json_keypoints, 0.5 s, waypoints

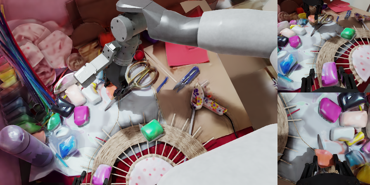R 456 44 71, -13 32 -94, 93 36 0, 35. L 219 174 71, 71 -58 -41, -62 -78 3, 57. Camera 116 85 832, 36 -14 -92, -36 -93 0
{"right": {"points": [471.1, 5.1, 183.9, 430.3, 33.6, 71.3, 481.9, 53.6, 71.2]}, "left": {"points": [134.7, 243.0, 120.6, 195.6, 143.8, 72.4, 243.2, 204.1, 69.8]}}

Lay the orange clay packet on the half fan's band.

{"right": {"points": [407.8, -38.8, 181.9, 364.9, -28.2, 69.1, 384.5, -1.1, 69.2]}, "left": {"points": [156.2, 251.4, 173.3, 256.4, 174.8, 173.2, 282.2, 247.7, 177.7]}}
